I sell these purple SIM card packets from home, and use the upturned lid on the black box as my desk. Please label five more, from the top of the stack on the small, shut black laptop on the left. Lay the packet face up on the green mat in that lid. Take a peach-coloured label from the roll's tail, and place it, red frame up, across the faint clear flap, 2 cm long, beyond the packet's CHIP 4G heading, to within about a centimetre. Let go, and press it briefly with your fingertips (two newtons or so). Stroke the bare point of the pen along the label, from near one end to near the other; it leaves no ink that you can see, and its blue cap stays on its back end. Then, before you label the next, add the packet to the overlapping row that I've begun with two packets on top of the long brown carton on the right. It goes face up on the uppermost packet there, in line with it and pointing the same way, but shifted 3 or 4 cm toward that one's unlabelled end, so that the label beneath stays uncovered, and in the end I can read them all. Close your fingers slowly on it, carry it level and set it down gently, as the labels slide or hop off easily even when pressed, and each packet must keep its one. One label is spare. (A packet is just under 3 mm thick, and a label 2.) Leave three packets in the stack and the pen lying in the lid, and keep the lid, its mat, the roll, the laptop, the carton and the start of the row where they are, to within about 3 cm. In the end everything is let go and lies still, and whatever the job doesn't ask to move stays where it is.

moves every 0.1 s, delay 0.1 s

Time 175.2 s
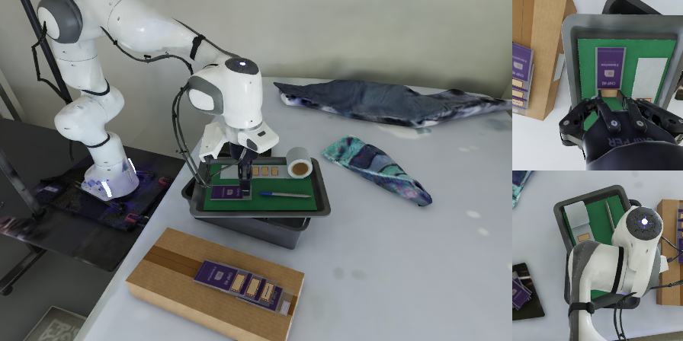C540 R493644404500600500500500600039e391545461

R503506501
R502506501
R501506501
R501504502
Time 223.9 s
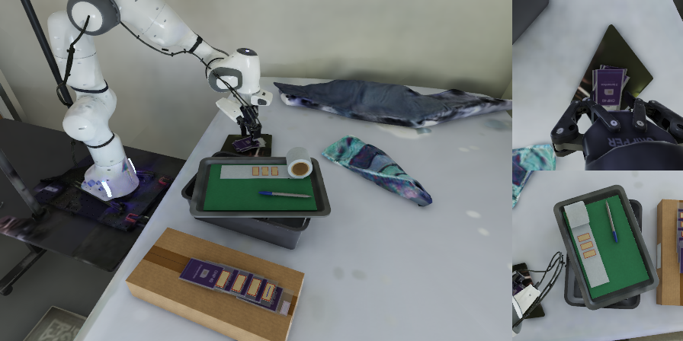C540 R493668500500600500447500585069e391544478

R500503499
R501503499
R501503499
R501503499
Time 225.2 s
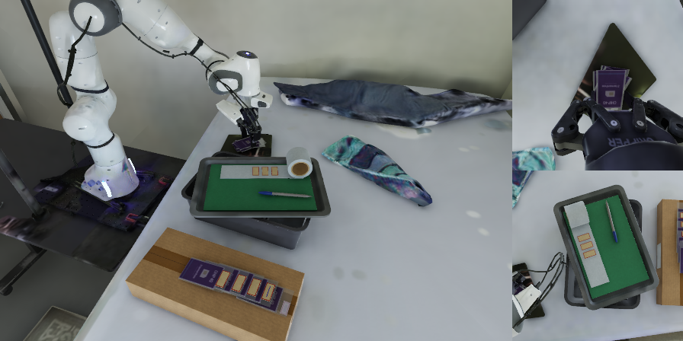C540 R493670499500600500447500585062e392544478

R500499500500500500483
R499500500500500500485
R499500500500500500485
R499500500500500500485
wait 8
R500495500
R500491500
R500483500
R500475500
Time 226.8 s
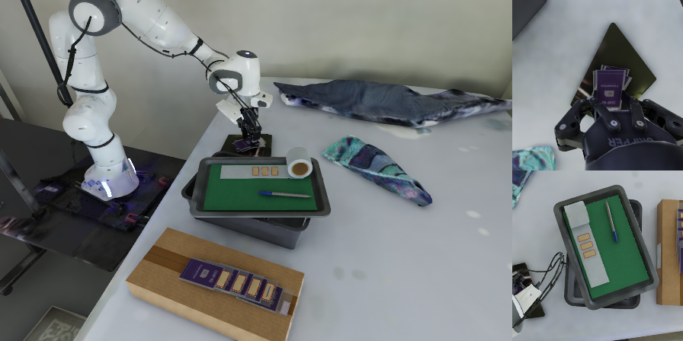C540 R493669499500600500447500585056e391544478

R498465491500501500490
R496458482500503501490
R494448469500505502490
R493440460500506502490
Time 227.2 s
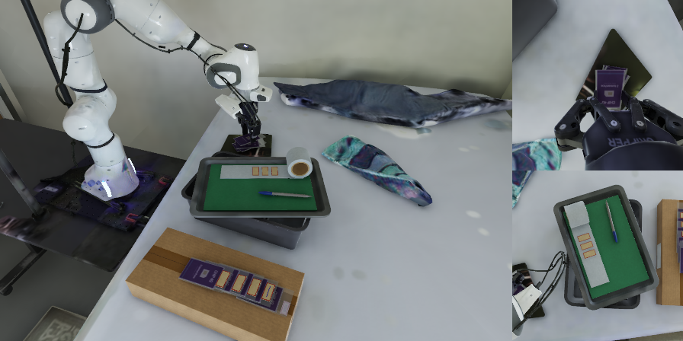C540 R493662497502600499449501586056e387543478

R493440451501508502490
R492442445501508502490
R491456446502507502490
R491468449502506502490
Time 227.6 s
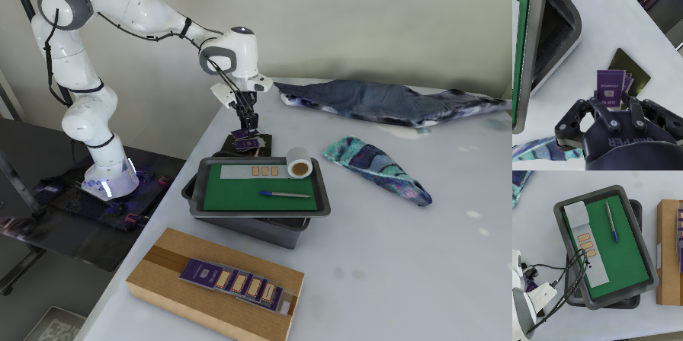C540 R492646482502600498458502591056e378540475

R492478453502506502490
R494486470502503502490
R494490470502503503490
R494492466502503503490
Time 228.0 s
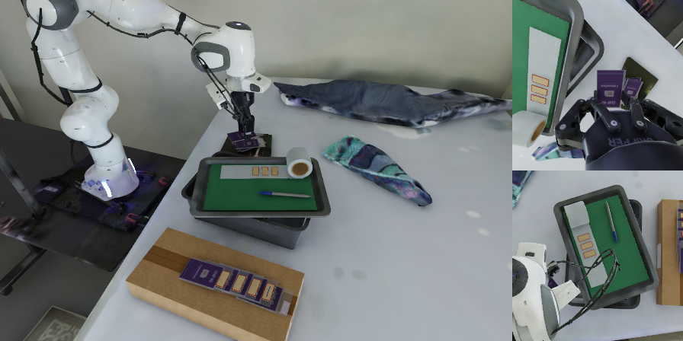C540 R490641468502600498465502594056e373540474

R493493458502505502490
R495493466502503502490
R494492465501503502490
R494492464501503502490
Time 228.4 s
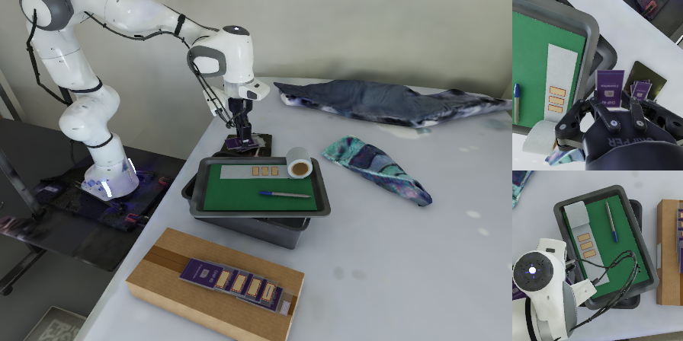C540 R489641457501600499471501596056e373540472

R494492458501504502490
R495492466501503502490
R495493463501503502490
R496493461501504502490
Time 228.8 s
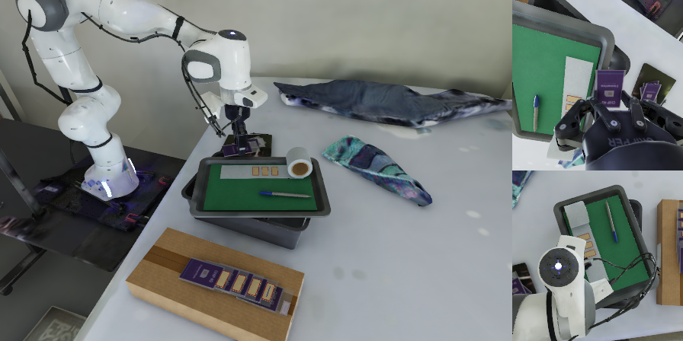C540 R487641446502600499478501597056e373540471

R496494455501504502490
R497494464501503502490
R498495462501503503490
R499496460501503503490
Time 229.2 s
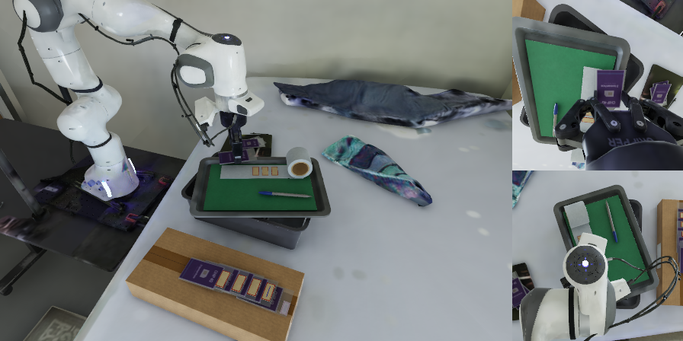C540 R485640435502600499484501599056e373540470

R499496454501504503490
R500497463500502503490
R499497461501503503490
R499497459501503503490
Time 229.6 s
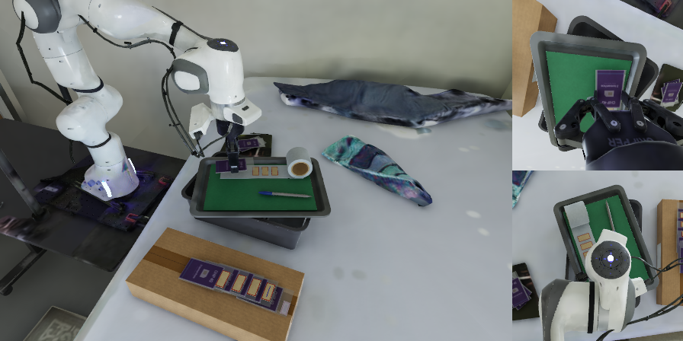C540 R484640424502600499491501600056e375540468

R499496453501504503490
R500496463501503503490
R500496464501503503490
R501497467501502502490
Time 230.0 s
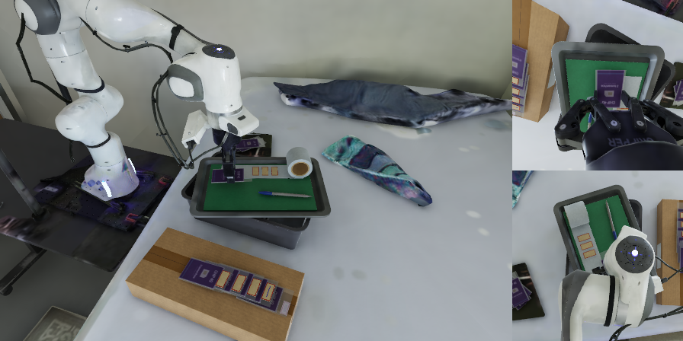C540 R482640412502600499497501600056e377541466

R501497469502502502490
R501502477
R502507486502499502490
R504509494502498502490
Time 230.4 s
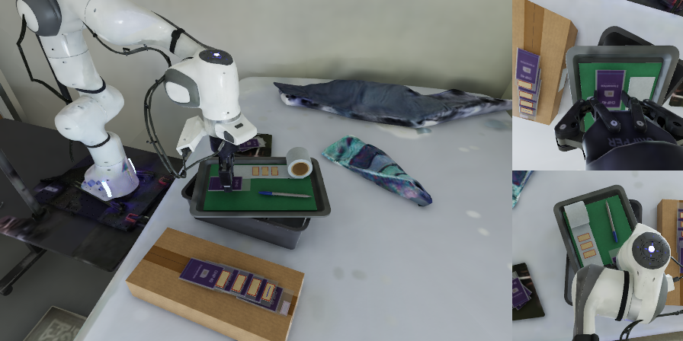C540 R481640405501600498501502600056e379541464

R505508497502498501490
R506506497502498501490
R507504497
R507503497
